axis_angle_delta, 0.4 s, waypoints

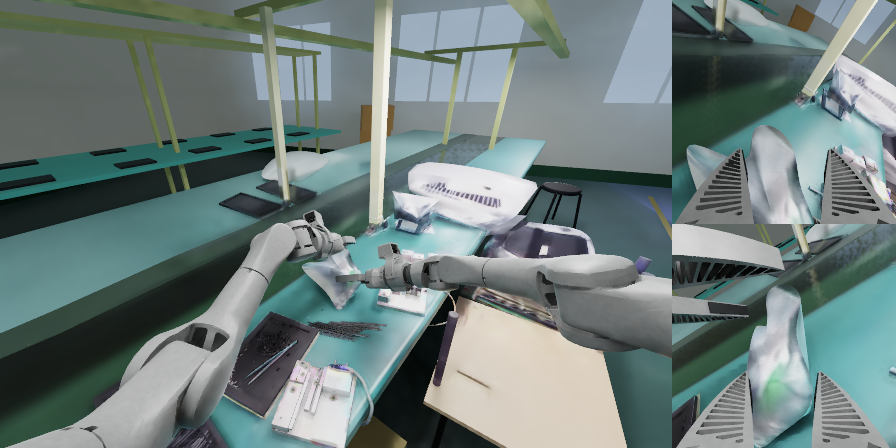R 770 -27 62, 57 65 -51, 48 -76 -43, 85. L 828 9 157, 79 -29 -54, -5 -91 41, 107. Base. Camera 37 24 643, 89 -1 -45, -2 -100 -1

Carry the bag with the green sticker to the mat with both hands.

right position: 0.7 -0.3 -0.1; rotation: -0.13 0.04 -0.99 3.4; gripper: 8.2
left position: -6.3 2.9 3.3; rotation: -0.38 -0.90 -0.24 0.3; gripper: 10.8
base: 0.0 0.0 0.0
